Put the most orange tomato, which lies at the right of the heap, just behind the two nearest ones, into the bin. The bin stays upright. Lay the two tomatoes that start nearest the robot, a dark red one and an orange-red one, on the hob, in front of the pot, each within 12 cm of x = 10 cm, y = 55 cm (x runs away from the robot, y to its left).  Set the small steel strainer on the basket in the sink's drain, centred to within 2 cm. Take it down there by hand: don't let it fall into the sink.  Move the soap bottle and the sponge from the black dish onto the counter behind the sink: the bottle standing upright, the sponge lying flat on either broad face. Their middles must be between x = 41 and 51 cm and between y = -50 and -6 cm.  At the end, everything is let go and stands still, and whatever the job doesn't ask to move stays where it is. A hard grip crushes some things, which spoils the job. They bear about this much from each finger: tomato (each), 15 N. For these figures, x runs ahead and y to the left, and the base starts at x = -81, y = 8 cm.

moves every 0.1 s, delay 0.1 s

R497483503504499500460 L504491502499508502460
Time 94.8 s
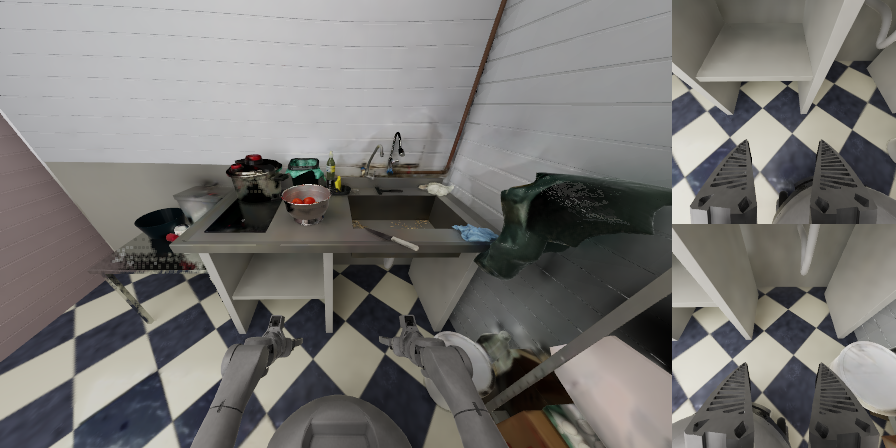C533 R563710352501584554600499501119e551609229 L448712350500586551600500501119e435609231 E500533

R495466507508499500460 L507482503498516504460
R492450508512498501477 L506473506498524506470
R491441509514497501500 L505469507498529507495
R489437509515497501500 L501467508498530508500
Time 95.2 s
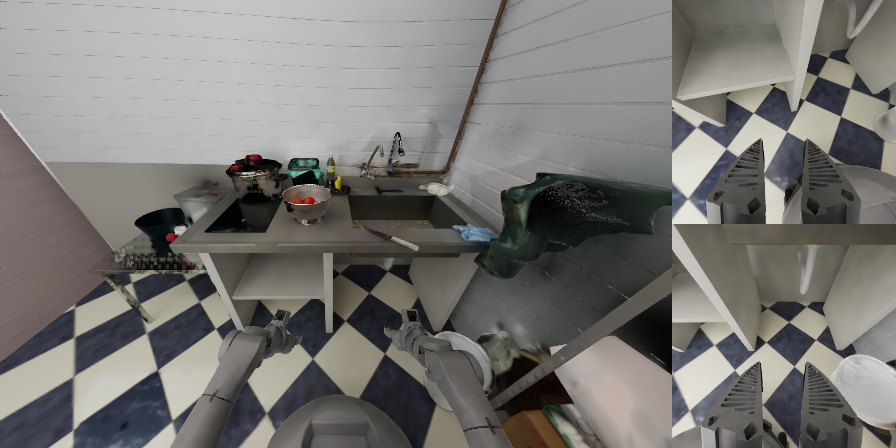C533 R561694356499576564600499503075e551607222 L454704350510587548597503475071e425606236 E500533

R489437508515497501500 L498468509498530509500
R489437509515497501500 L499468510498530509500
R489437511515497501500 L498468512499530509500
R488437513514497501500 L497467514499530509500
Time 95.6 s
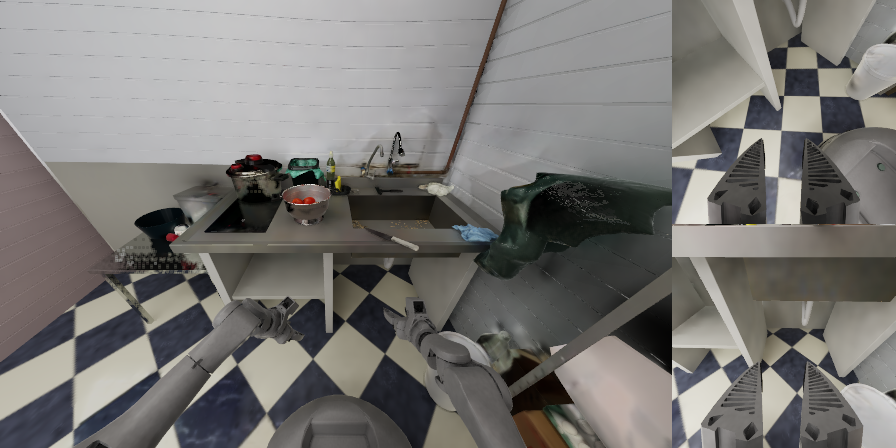C533 R557667360496561579600499506075e552604211 L459693351521591537576509436070e405595252 E500533

R487437514513497501500 L499466516500530509500
R487437517512497501500 L499463519501530508500
R488437519512497501500 L502462518500530507500
R488436521511497501500 L501459518500530508500
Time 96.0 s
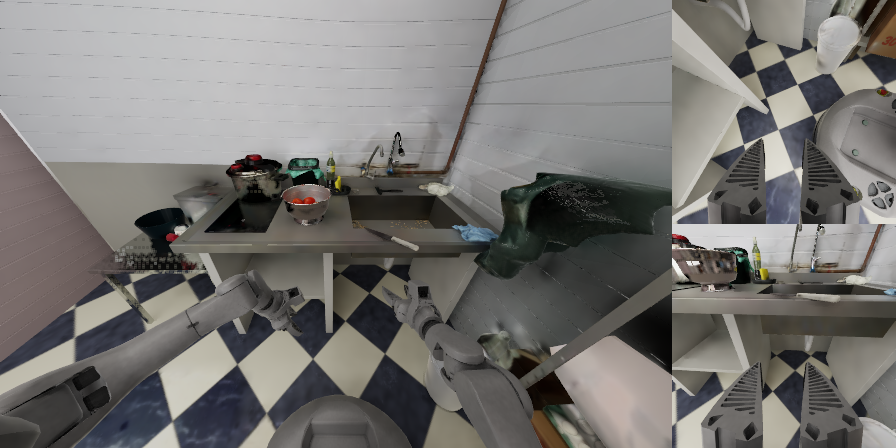C533 R553642366492545589600499509075e553603207 L462682352525594523540511409070e395578270 E500533

R487435524511497501500 L501457518501530508500
R487436526510497501500 L501451517501530507500
R487437527510497501500 L501448514500530507500
R486436529509498501500 L500442512501531507500e499453529
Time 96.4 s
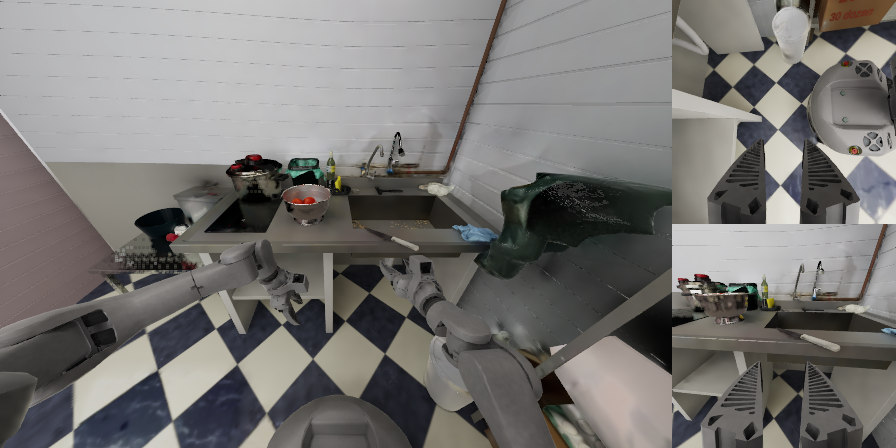C533 R549618375489532594599498512075e553605214 L464666354523597509496511401070e393562285 E500533

R486436529508498501500 L499437510501531507500e499438530
R493459519506499501500 L494428511502528507500
R497483507503499501500 L492422514504526506500
R498497501 L491419514505524505500
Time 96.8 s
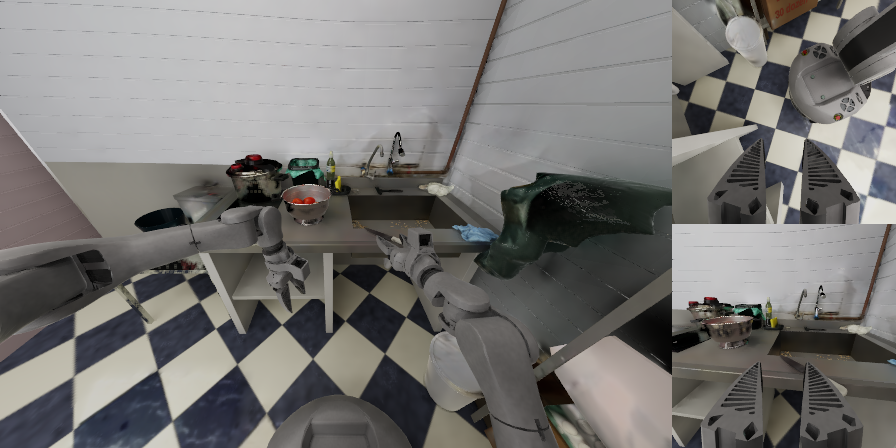C533 R546599384487524596599498514075e553608225 L464646352515599498455505411070e394539295 E500533

L491418513505522505500
L490419510505520504500
L490419510506519504500
L488421506506518504500
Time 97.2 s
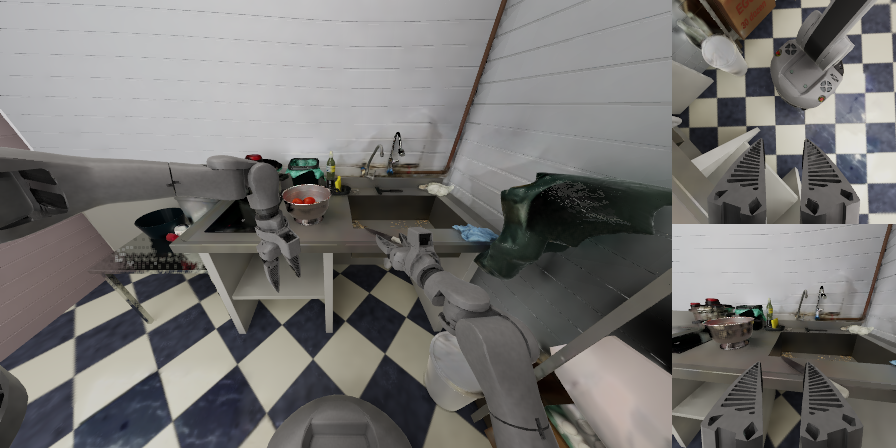C533 R545599384486523596599498515075e553608225 L459619351508600496430502429070e397509296 E500533

L489423504505517504500
L489423503505517503500
L489424502505518504500
L494452504504511503500e520460481
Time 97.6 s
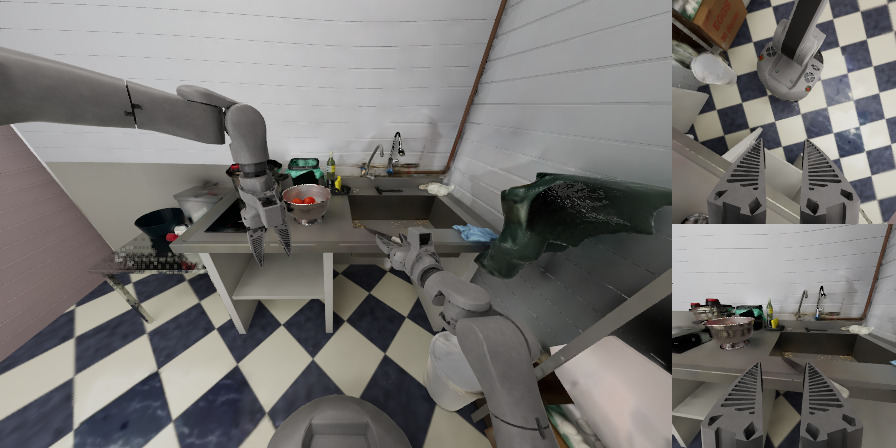C533 R545599384486523596599498515075e553608225 L454592349502600497415500447070e403485289 E500533

L499478506503504501500
L500496502
hold
hold
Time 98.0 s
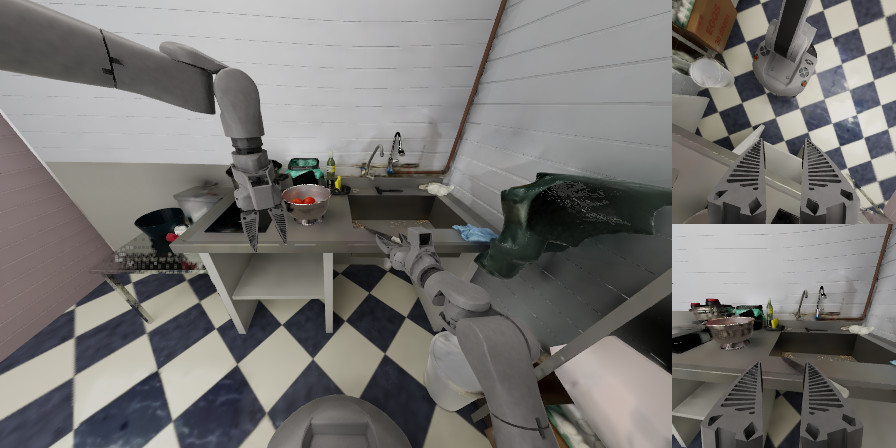C533 R545599384486523596599498515075e553608225 L453583350500600500412500453070e407476285 E500533

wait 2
B505499500
B510498500
B515498500
B518497500
B520496500
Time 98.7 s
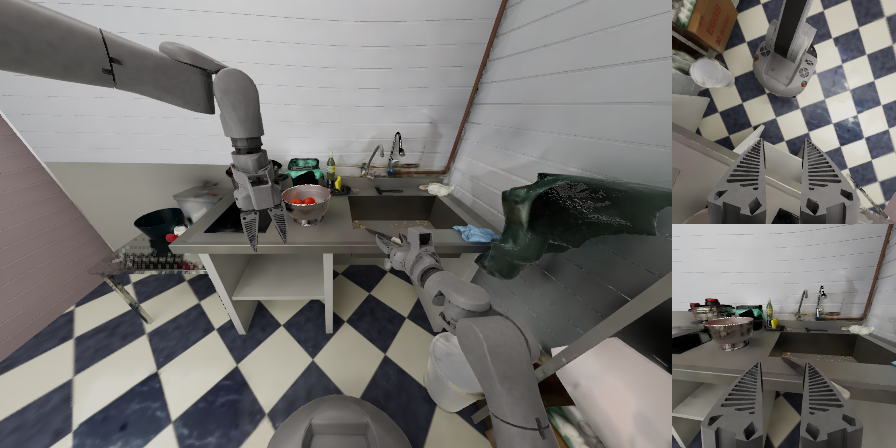C533 R545599384486523596599498515075e553608225 L453583351501600500412500453070e407476285 E500533

B521495500
B521494500
B522494500
B522494500
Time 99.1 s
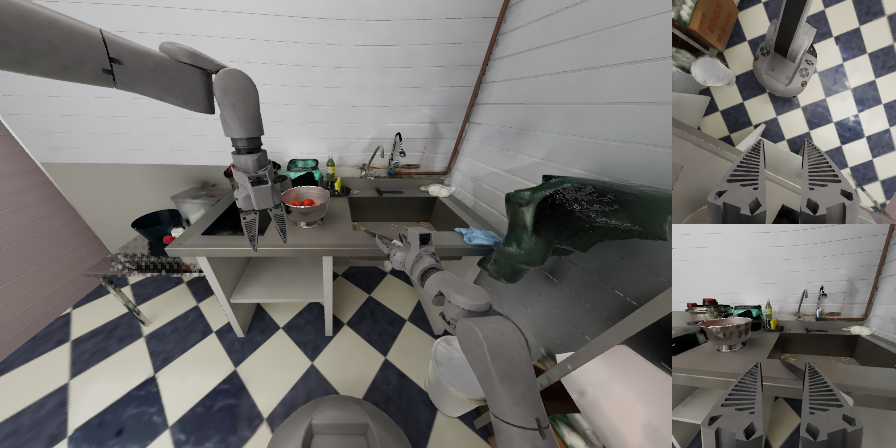C533 R548600385486523596599498515075e555609226 L455584352501600500412500453070e409477287 E500533

B522494501
B521494501
B521494500
B521494500
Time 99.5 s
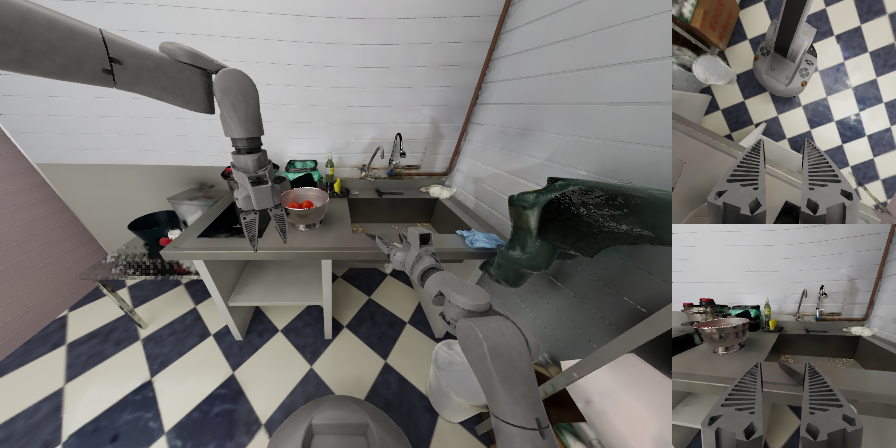C533 R549598387486523596599498515075e556607228 L456582353501600500412500453070e410475288 E500533

B521495500
B521495500
B521495501
B522494501
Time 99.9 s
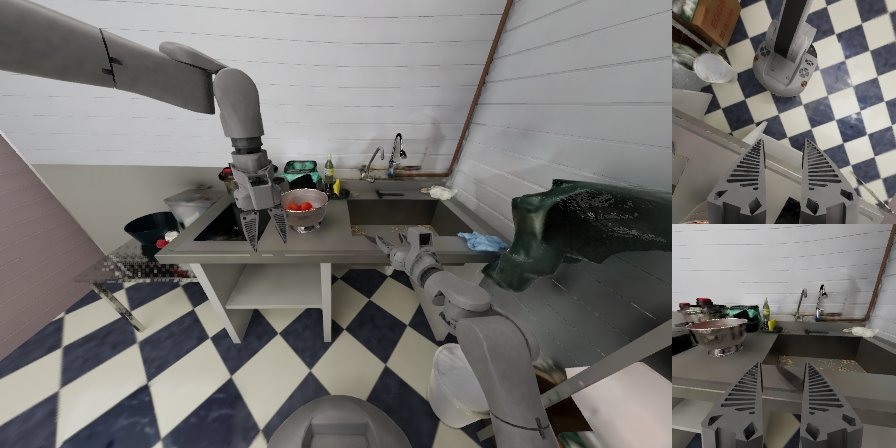C532 R549598385486523596599498515075e557607226 L457582352501600500412500453070e411475286 E500533

B522494500
B522494500
B522494500
B521494500
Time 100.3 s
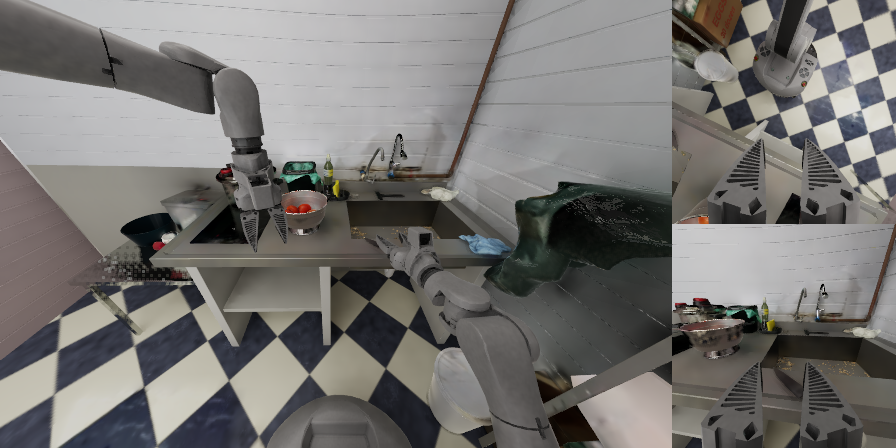C533 R546599387486523596599498515075e554608227 L454583353501600500412500453070e408476287 E500533

B521494501
B521494501
B521495501
B521495501
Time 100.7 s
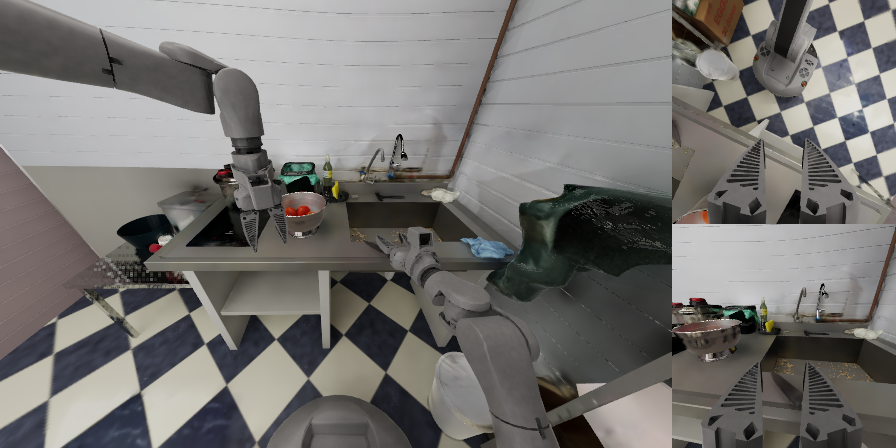C533 R549598385486523596599498514075e556608226 L457583351501600500412500453070e410476286 E500533

B521495500
B522494501
B522494501
B522494501
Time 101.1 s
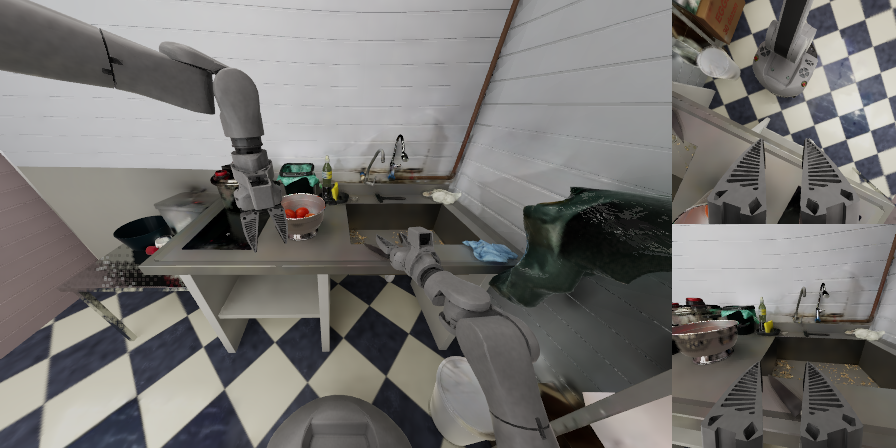C533 R548600386485523596599498515075e556609227 L455584352501600500412500452070e410477286 E500533

B522494501
B521494501
B521494501
B521494501
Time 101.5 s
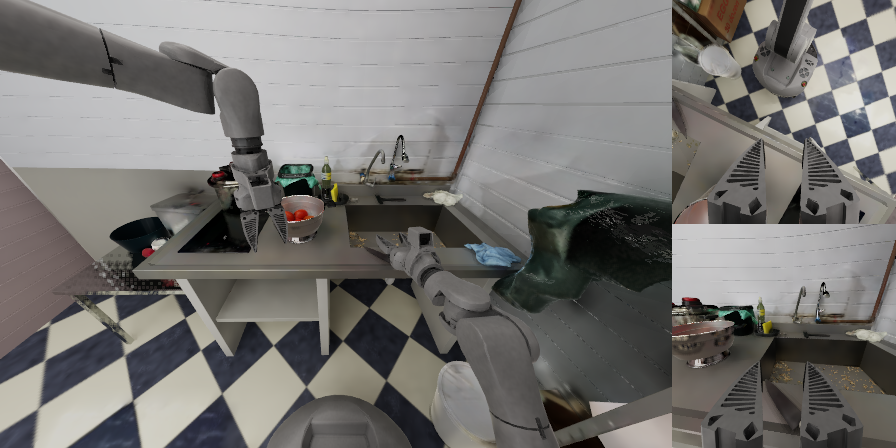C533 R549598387487523596599498514075e555607228 L456582354501600500411500454070e409475289 E500533

B521494501
B521495501
B521495501
B521495501
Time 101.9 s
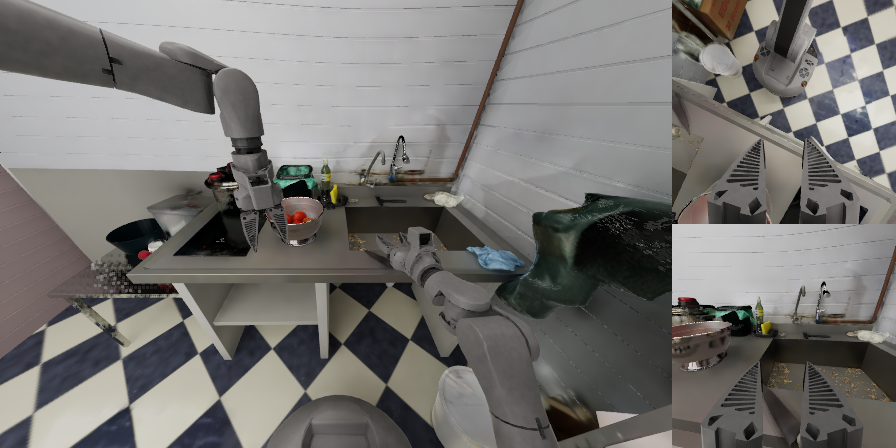C532 R549597386486523596599498514075e555607226 L456582352501600500412500453070e410475287 E500533

B522494501
B522494501
B522494501
B522494501
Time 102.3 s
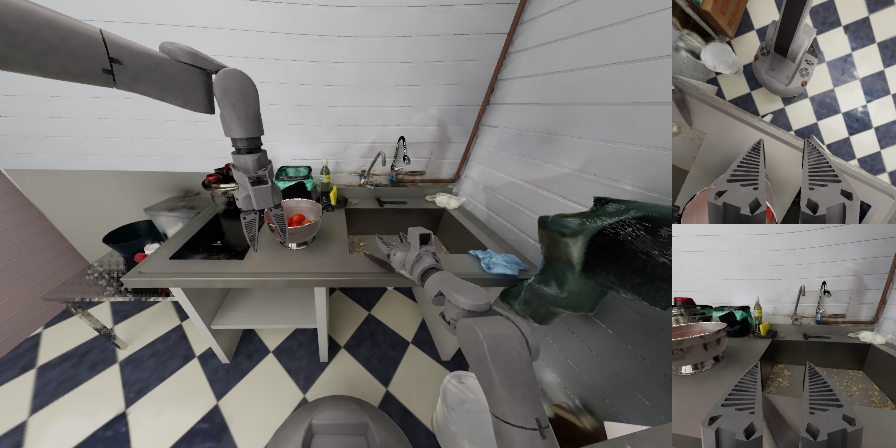C532 R548599386486523596599498515075e556609226 L455584352501600500412500453070e410477286 E500533

B521494501
B521494501
B521494500
B521494500
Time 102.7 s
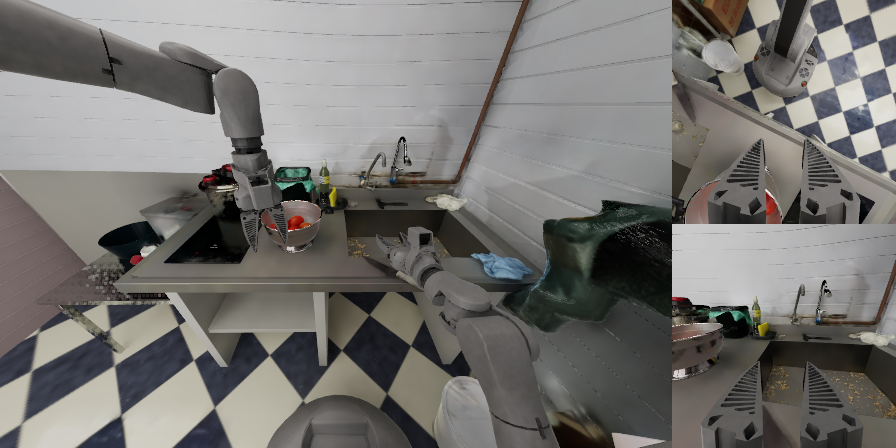C532 R547597385487523596599498514075e554607226 L455582352501600500411500453070e408474287 E500533

B521495501
B521495501
B522495501
B522494501
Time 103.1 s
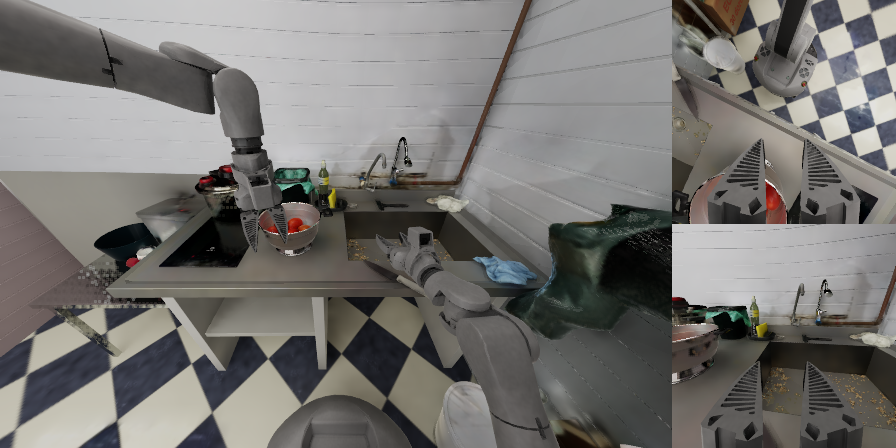C533 R548597386486523596599498515075e556607227 L456582353501600500412500453070e410475287 E500533

B522494501
B522494501
B521494500
B521494501
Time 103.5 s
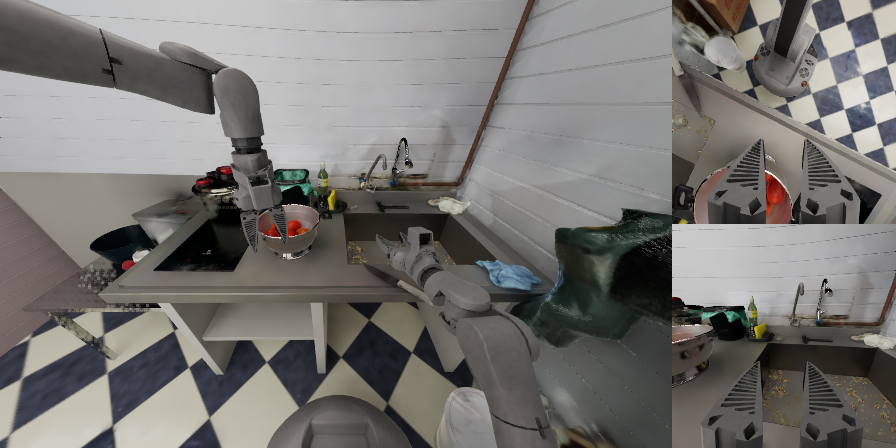C533 R546599390486523596599498515075e554609231 L454584356501600500412500453070e408477291 E500533

B521494501
B521494501
B521495501
B521495501
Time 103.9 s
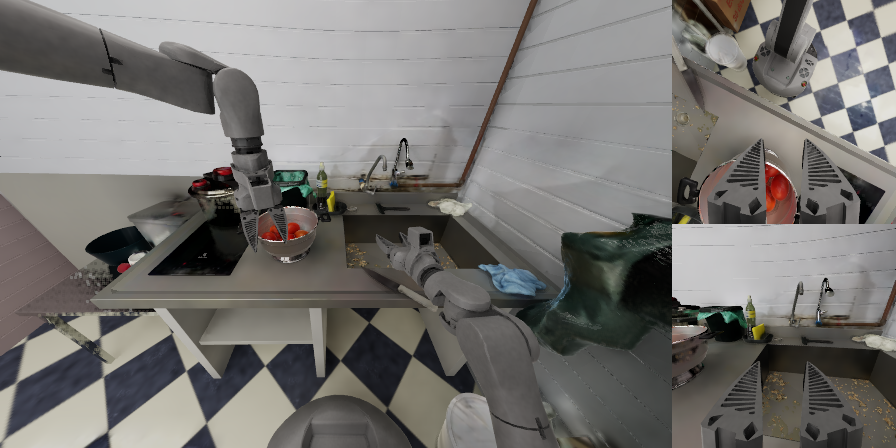C533 R547599386486523596599498515075e555609227 L455584352501600500412500453070e409476287 E500533

B521495501
B522494501
B522494501
B522494501
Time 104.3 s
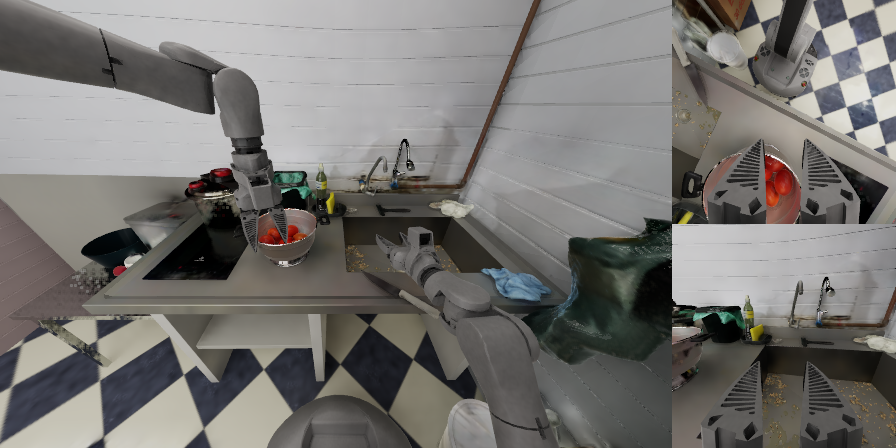C532 R548598387486523596599498515075e555608228 L455582353501600500412500453070e410475288 E500533

B522494501
B521494501
B521494501
B521494501
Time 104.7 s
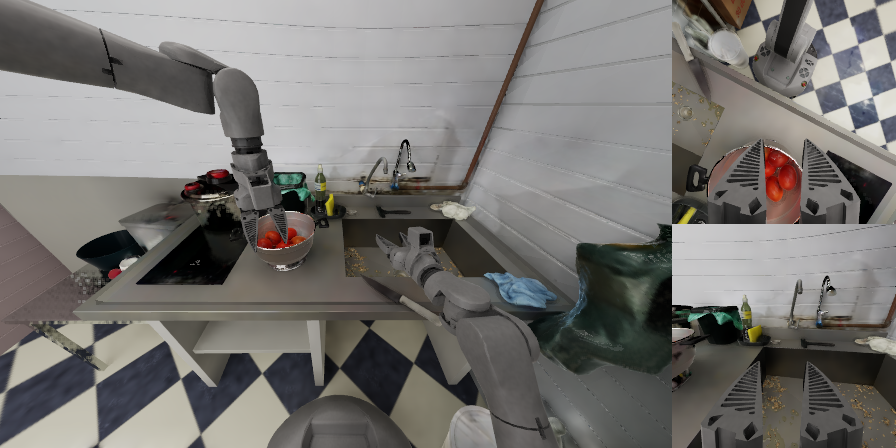C533 R547597386486523596599498515075e554607227 L454581353501600500412500453070e408474287 E500533

B521494501
B521495501
B521495501
B521495501
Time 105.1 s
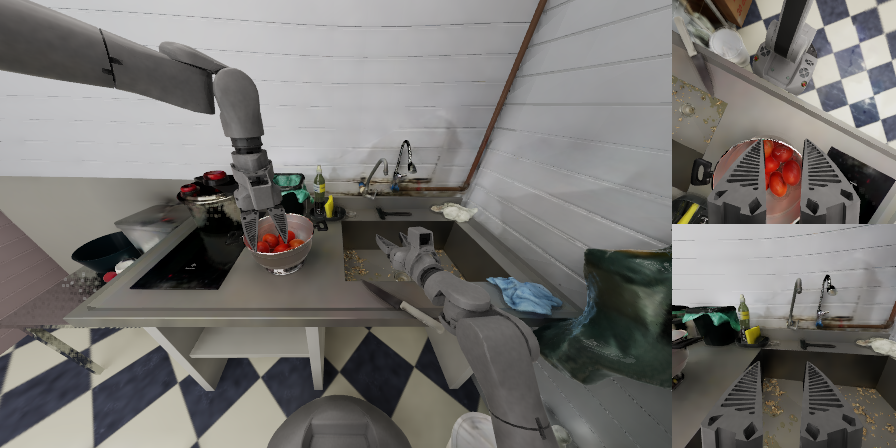C533 R547602385486523596599498514075e554612226 L454587352501600500412500453070e408480287 E500533

B522494501
B522494501
B522494501
B522494501
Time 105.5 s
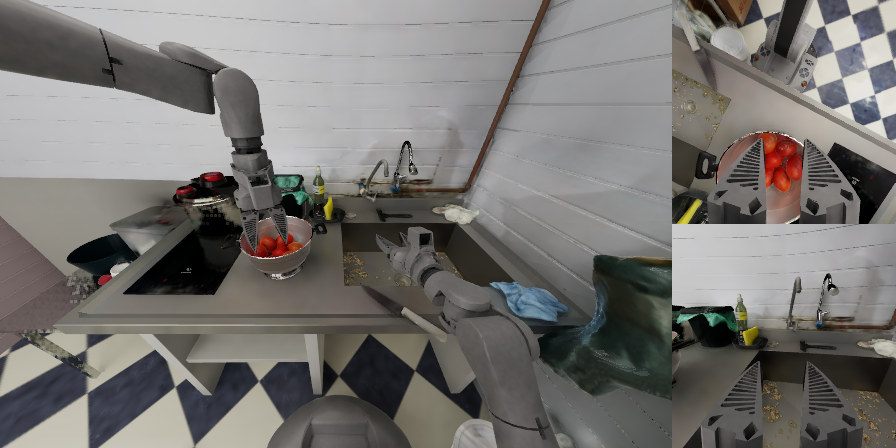C532 R549597387486523596599498514075e556607228 L457582354501600500412500453070e411475288 E500533

B521494500
B521494500
B521494501
B521494501
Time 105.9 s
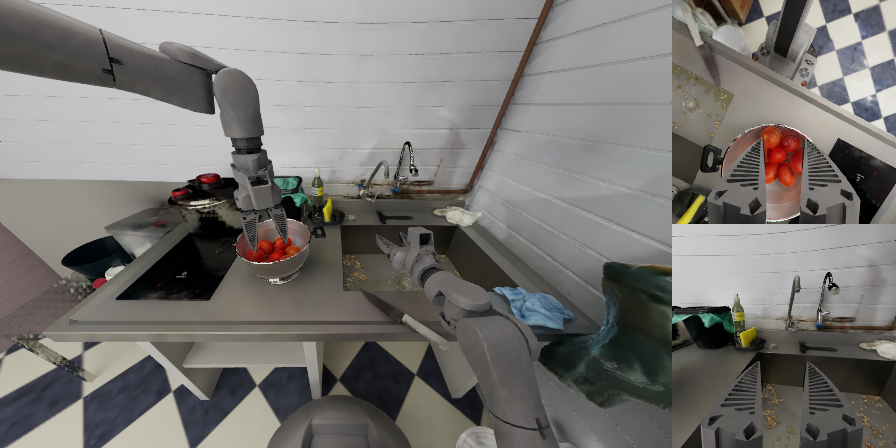C533 R547599384485523596599498516075e557609225 L455584349501600500412500452070e410477283 E500533

B521495501
B522495501
B522495501
B522494501
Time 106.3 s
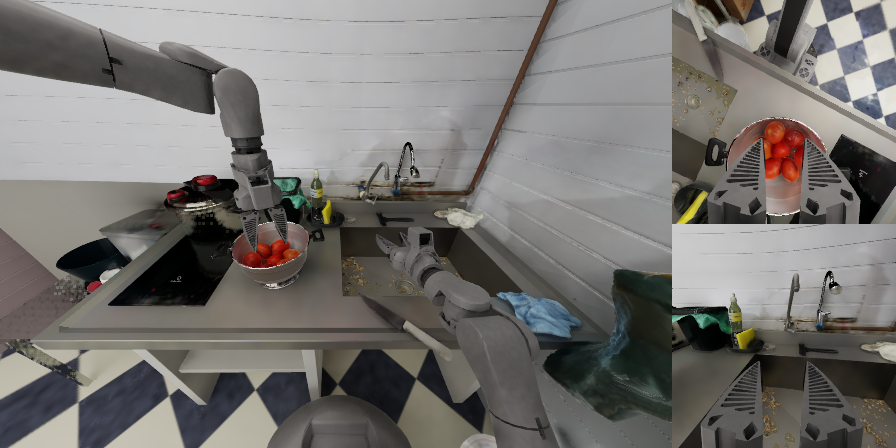C533 R549599386486523596599498514075e556608226 L457583352501600500412500453070e411476287 E500533

B522494501
B521494501
B521494501
B521494501
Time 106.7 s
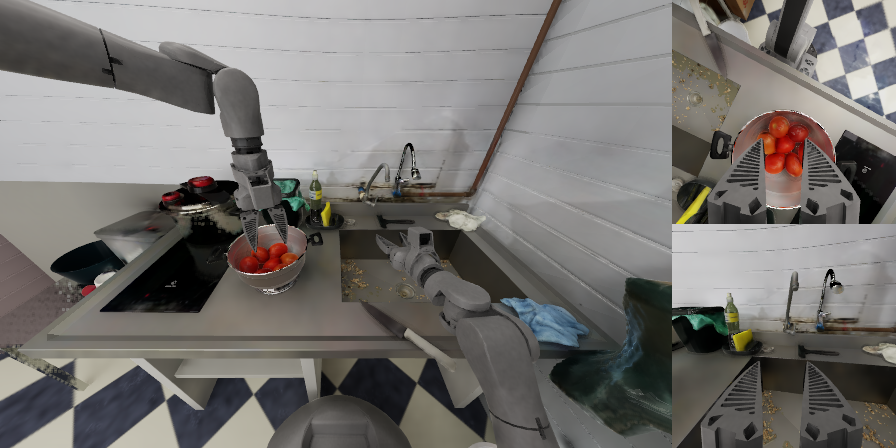C533 R550603384485523596599498515075e558613225 L457588350501600500412500452070e412481284 E500533

B516495501
B512496501
B507497500
hold
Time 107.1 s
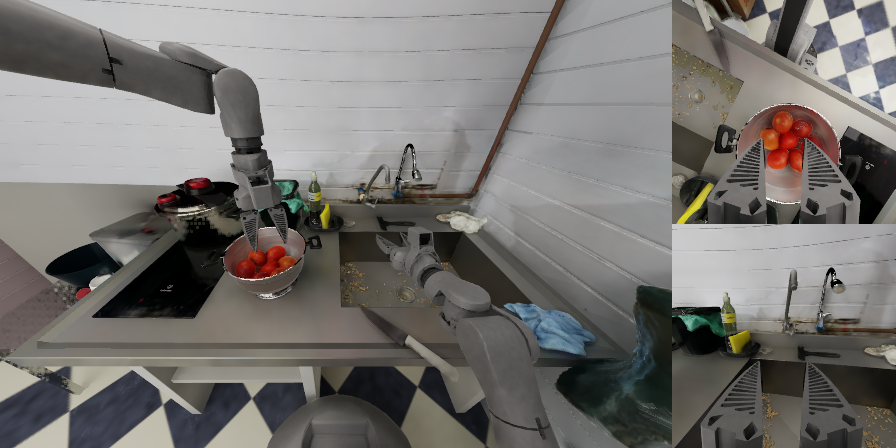C533 R550596386487523596599498514075e556606227 L457580353501600500411500454070e411473288 E500533

hold
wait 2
L503513496500493500500
L506527492501486500500
L508539489501481500500
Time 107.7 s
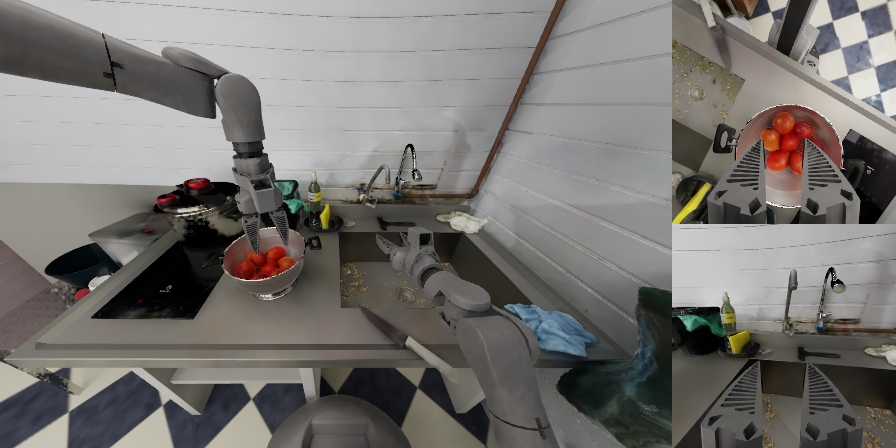C533 R550596386487523596599498514075e556606227 L458584352501600500414501448070e411473289 E500533

L508545489501480501500e514494506
L505543492500487501500e517496511
L501534498500496502500
L500530498
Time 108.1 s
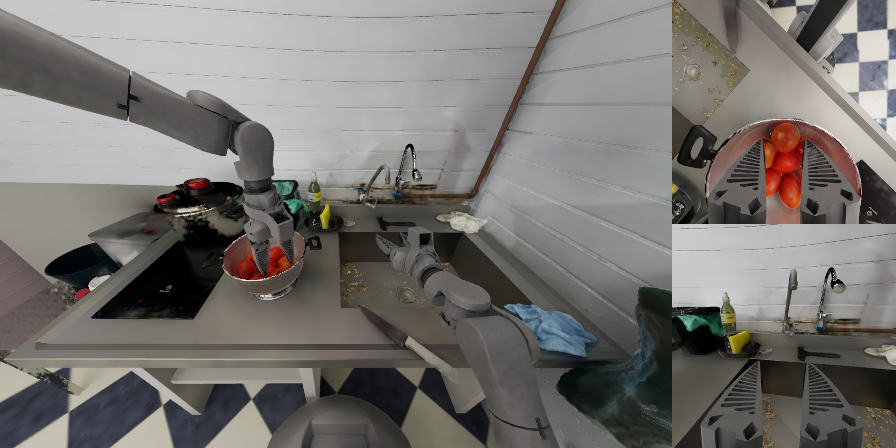C533 R550596386487523596599498514075e556606227 L461600349501600501427501432070e414473291 E500533

L498528498
L498523499
L498518499
L497511500500499500489
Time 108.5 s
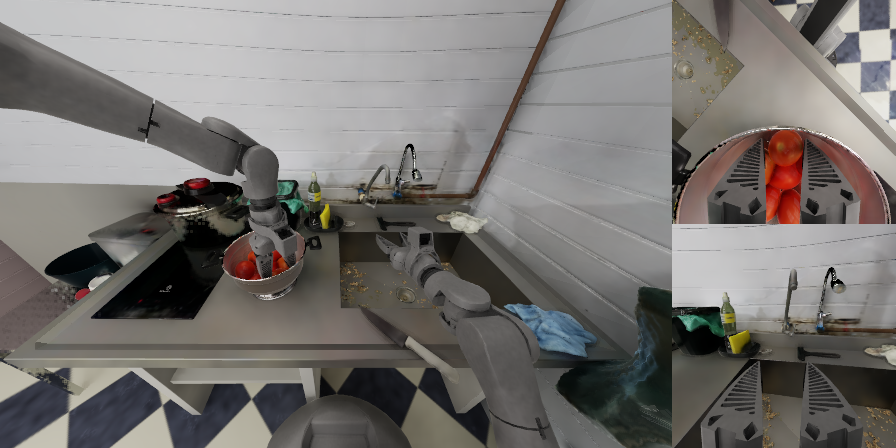C533 R550596386487523596599498514075e556606227 L462610349501600500427501431070e416476295 E500533

L498506500500499500489
L499503501501500500493e505496500
L499502500e506495500
hold
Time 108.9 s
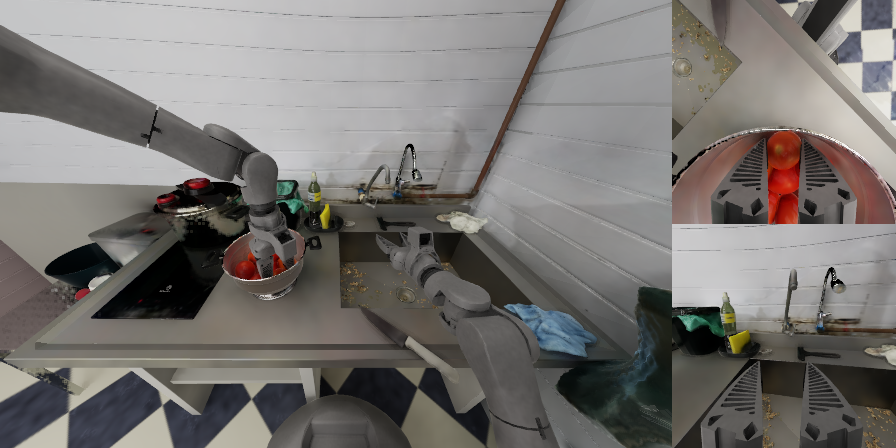C533 R550596386487523596599498514075e556606227 L461612349501600501428501431059e416476296 E500533

hold
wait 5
L500493500
L500485500
L500478500
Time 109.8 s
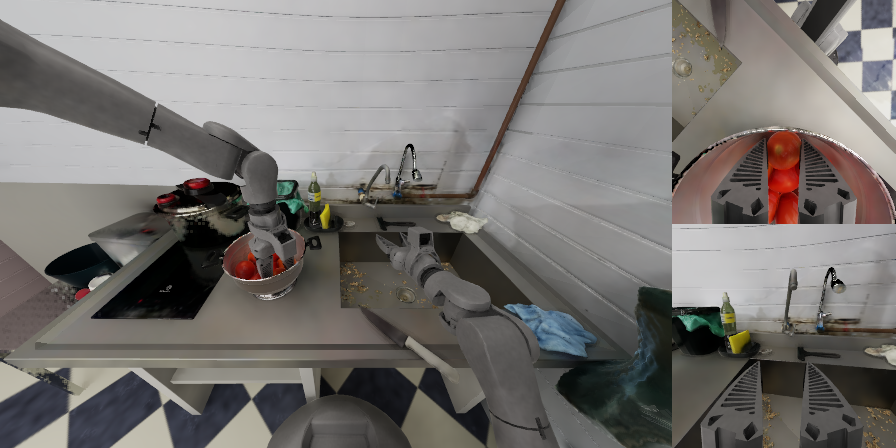C533 R550596386487523596599498514075e556606227 L461610348501600501428501431059e417475295 E500533

L501473502501500501500
L501466503502500501500
L500460503503500502500
L501455502503500502500e505478477
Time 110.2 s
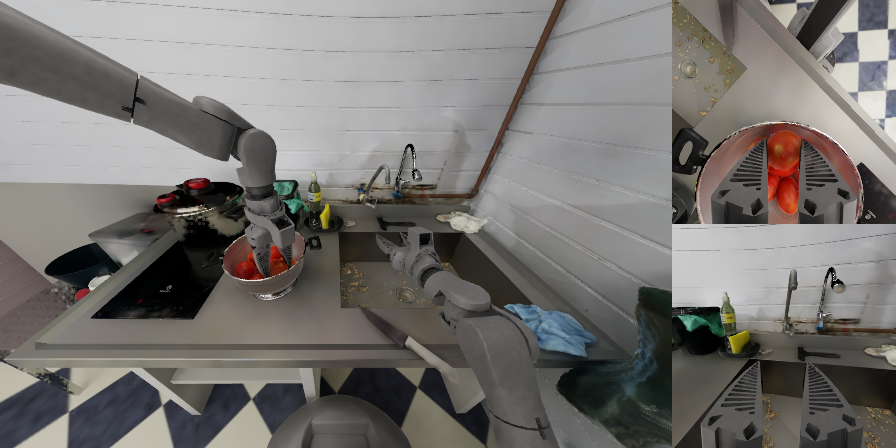C533 R550596386487523596599498514075e556606227 L461600348499600502428500431059e417470290 E500533

L501453502503500501500e507477475
L499470503
L499488504
L499497501
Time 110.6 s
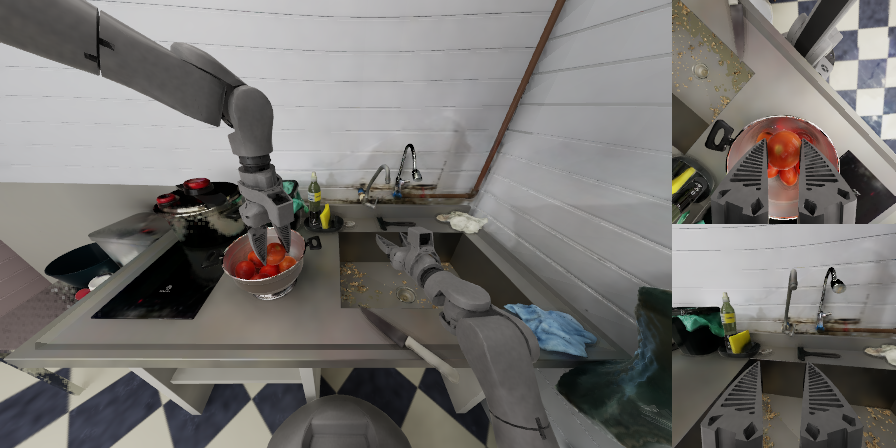C533 R550596386487523596599498514075e556606227 L461586348498600505428502431059e418464283 E500533

hold
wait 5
L485492503502500501500
L470485506503500502500
L456479511504500503500
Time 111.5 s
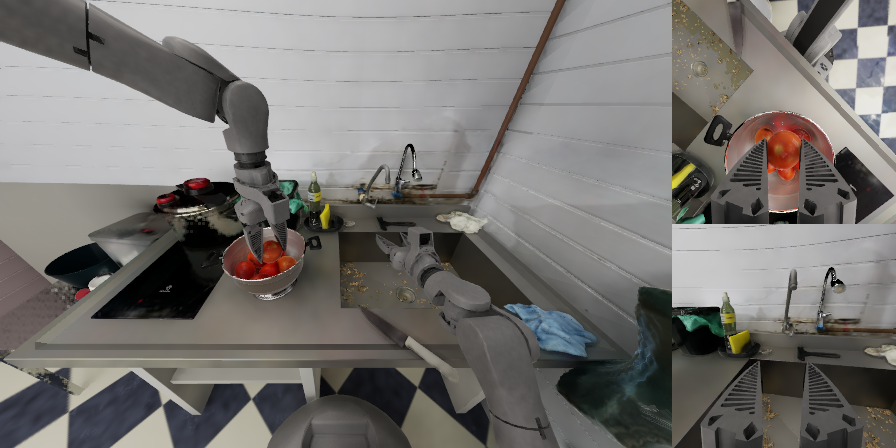C533 R550596386487523596599498514076e556606227 L457584349496600506428501431059e416463281 E500533

L447476514505500503500e486496475
L442483516506500503500e484499476
L441488518507501503500
L441495516506500502500
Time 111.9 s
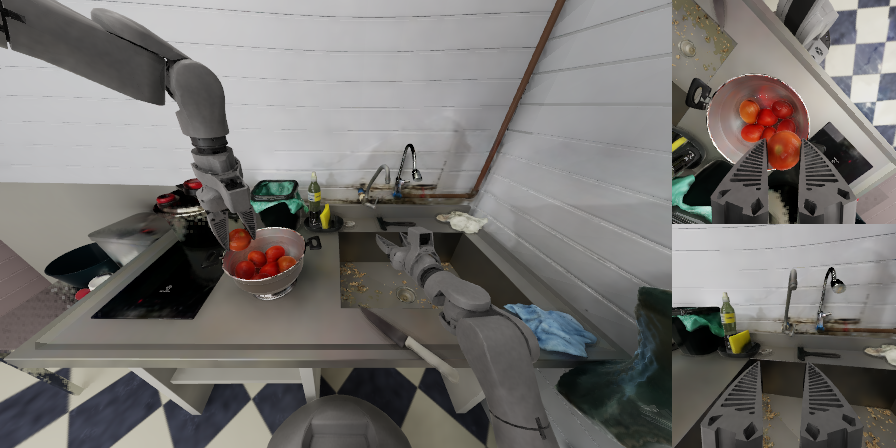C533 R550596386487523596599498514076e556606227 L434578354491599512428501431059e410464273 E500533

L440498515505500501500
L439499515504500502500
L439499515504500502500
L439500515505500502500
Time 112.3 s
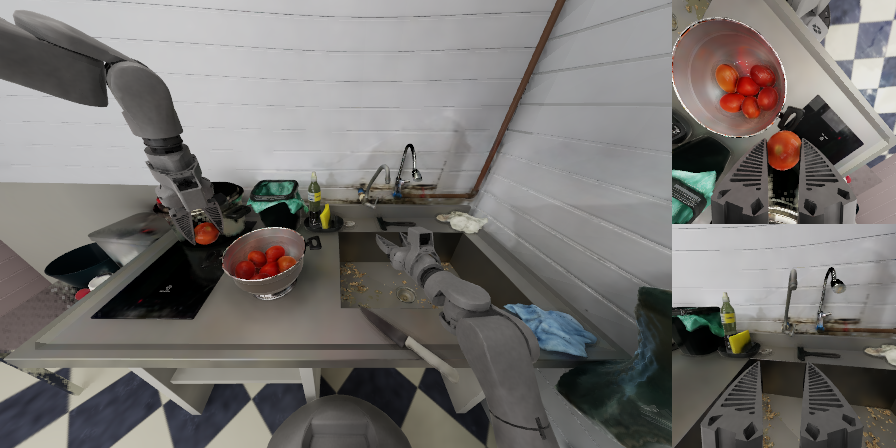C533 R550596386487523596599498514076e556606227 L409577360487598517427503431059e401469268 E500533

L439500516505500502500e478524494
L442508515504500501500e479528501
L443520512
L458539508498500498500
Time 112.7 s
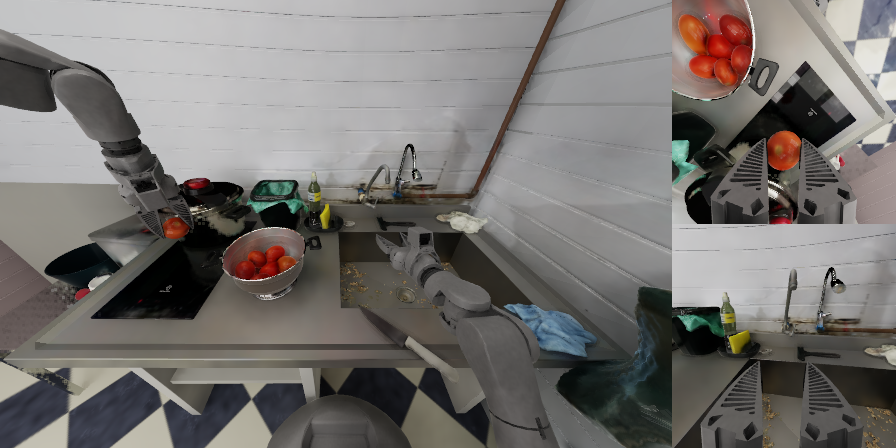C533 R550596386487523596599498514076e556606227 L384578366484596523427505432059e394478268 E500533

L471555505495500497500e494530531
L486565500492500495500e497534536
L494573493490499494500
L497561492492500496500
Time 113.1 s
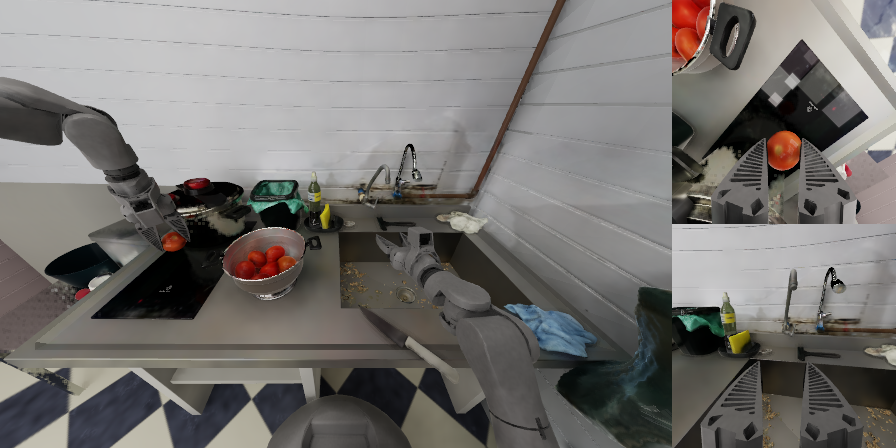C533 R550596386487523596599498514076e556606227 L374597370490598518427505431059e393488279 E500533

L499546495494500497500
L500531498496500498500
L501524498
L502519500e497512503
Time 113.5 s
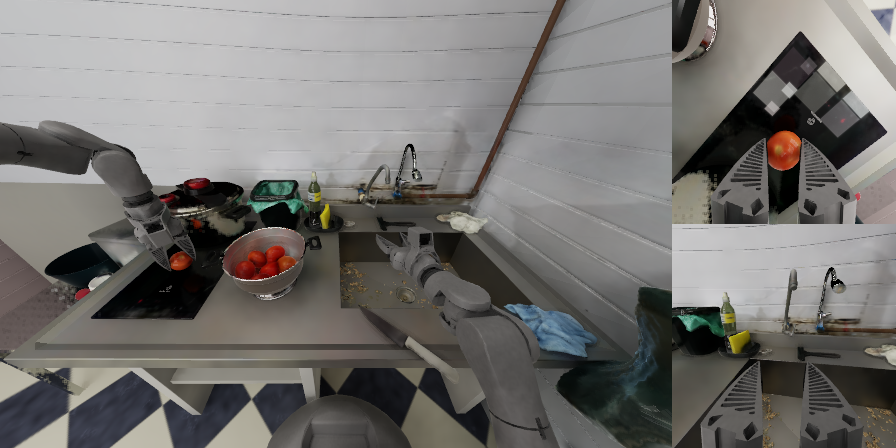C533 R550596386487523596599498514076e556606227 L374613368493599511428503431059e396495290 E500533

L500518501e496511501
L497515497499499501520
L499507499500500500520
L500502501501500500512
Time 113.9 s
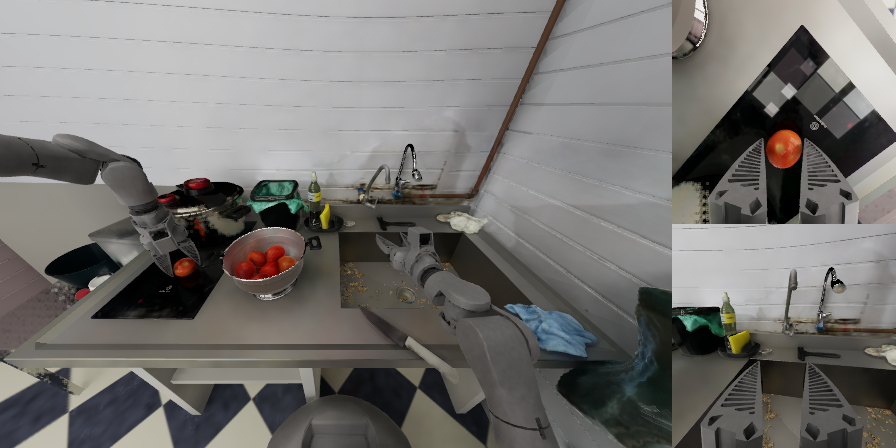C533 R550596386487523596599498514076e556606227 L374618368494599510428502431071e395498291 E500533

L500502501
hold
L498501501
hold
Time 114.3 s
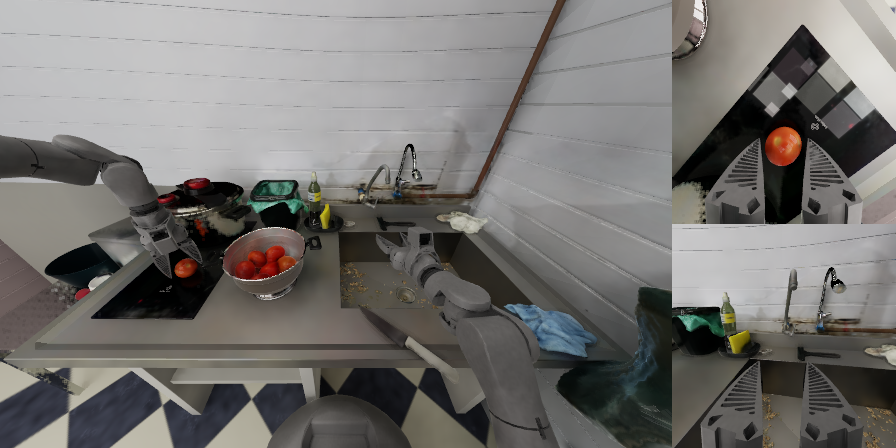C533 R550596386487523596599498514076e556606227 L374618368494599511427503431078e395498290 E500533

hold
hold
hold
L500484501
L500468501
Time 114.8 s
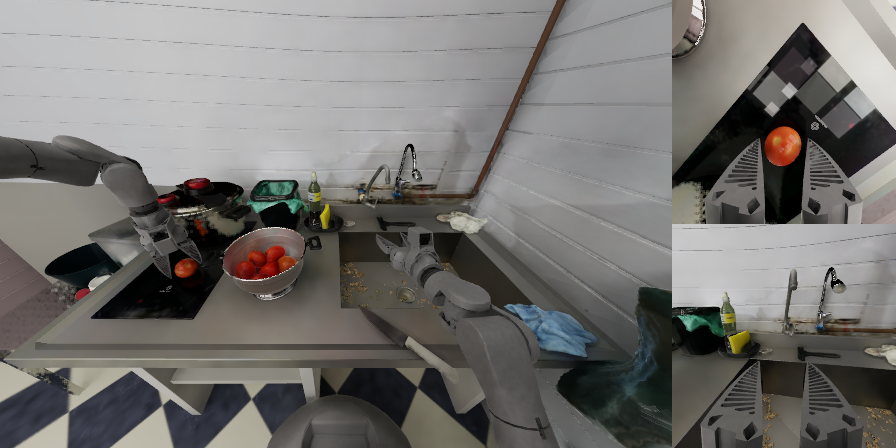C533 R550596386487523596599498514076e556606227 L374618368493599511428503431078e394497289 E500533

L501451500502500502500
L501442500505501504500
L504436502509501504500
L505435502510501506500
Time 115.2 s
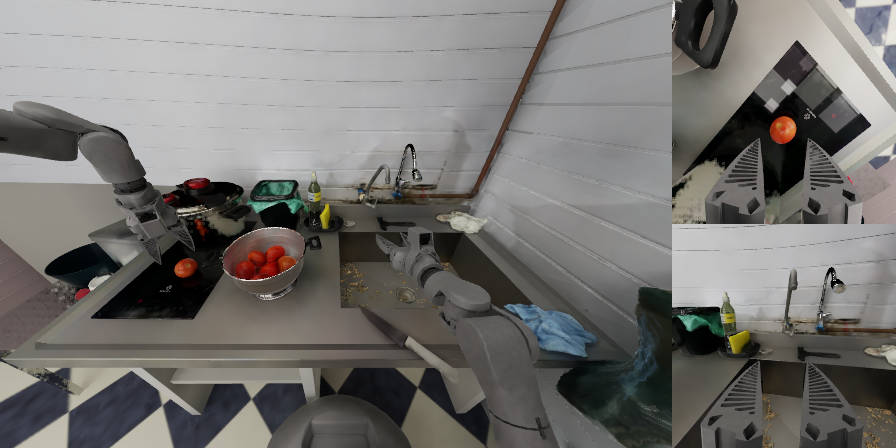C533 R550596386487523596599498514076e556606227 L374599368489598515427502432078e392491281 E500533

L524447497506506504500
L542459492502511501500
L554479486496514498500e511476494
L559493482493516498500e518473506
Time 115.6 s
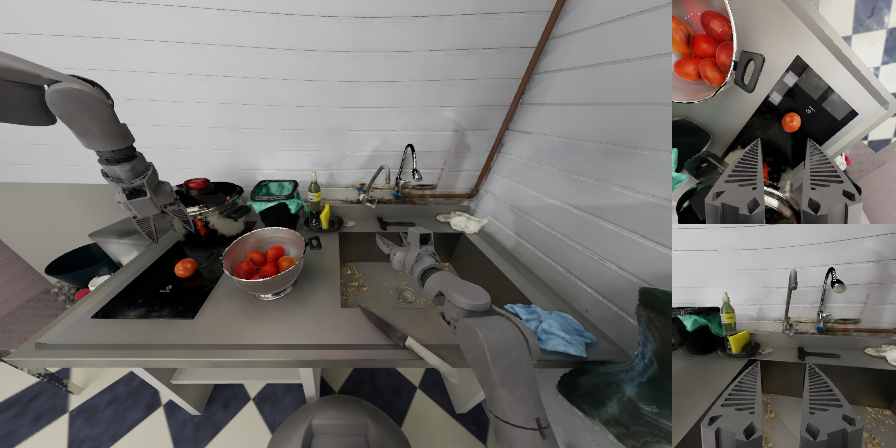C533 R550596386487523596599498514076e556606227 L382582366487597522422504437078e389486269 E500533

L559494483492517499500
L560498482491517498500
L559501481490517498500
L559503479490517498500
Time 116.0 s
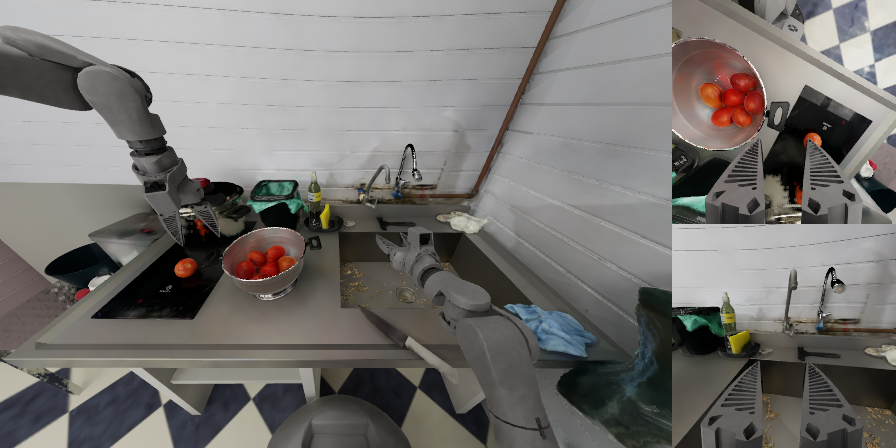C533 R550596386487523596599498514076e556606227 L409579359496599513409502458078e397476273 E500533

L558506479491516498500e531479520
L559508480492514498500e534479520
L557512481494510500500
L557517481496506500500
